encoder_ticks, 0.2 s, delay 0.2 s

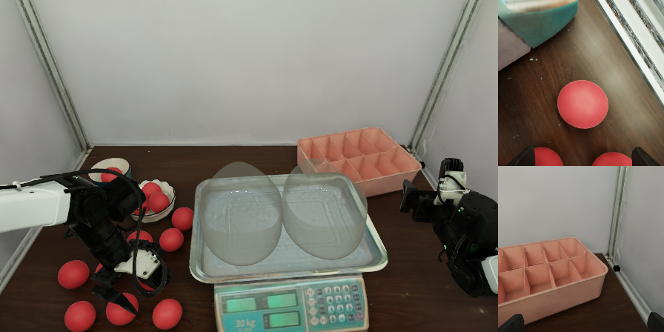R joints 6 78 14 60 14 -1, 365 -404 162, 99 -14 -7, -13 -99 3, 95. L joints -31 83 52 -57 29 88, 157 208 79, -24 -43 -87, -87 49 -1, 77. Camera -162 14 657, 77 -1 -64, -1 -100 0
2118,2932,2203,2727,2204,2042,95,1692,2990,2635,1395,2376,3051,77

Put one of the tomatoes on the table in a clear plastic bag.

2118,2932,2203,2727,2204,2042,95,1688,2991,2637,1384,2380,3047,76
